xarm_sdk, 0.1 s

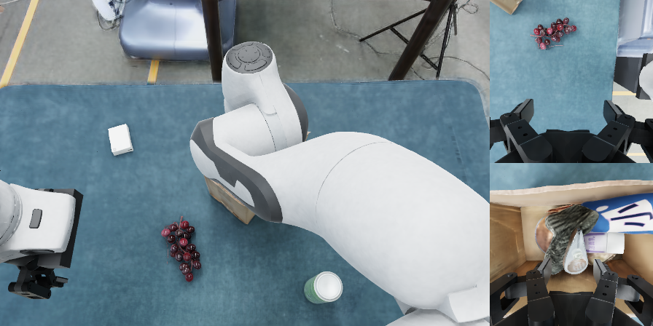R 595 -33 138, 1 -1 -100, -76 65 -1, 52. L 329 248 319, -1 -2 -100, -100 -3 1, 85. Camera 243 -35 885, 39 1 -92, 3 -100 0
right.set_servo_cartesian([594.6, -32.8, 137.7, -179.3, 0.2, -130.5])
right.set_gripper_position(518)
left.set_servo_cartesian([329.2, 247.6, 318.5, 179.4, -1.3, -88.1])
left.set_gripper_position(850)

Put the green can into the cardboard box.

right.set_servo_cartesian([560.3, -49.2, 194.2, -180.2, -0.1, -130.4])
right.set_gripper_position(847)
